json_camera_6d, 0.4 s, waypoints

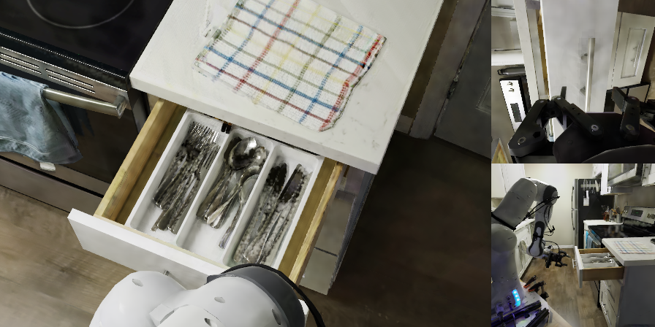R -140 252 1345, 36 -60 71, -14 72 68, 77. Camera 1190, 0 -46 -89
{"arm": {"position": [-0.140, 0.252, 1.345], "rotation": [0.922, 0.347, -0.175, -0.143, 0.721, 0.678], "gripper": 0.077}}

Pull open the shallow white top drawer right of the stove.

{"arm": {"position": [-0.138, 0.267, 1.332], "rotation": [0.921, 0.343, -0.182, -0.133, 0.720, 0.681], "gripper": 0.080}}
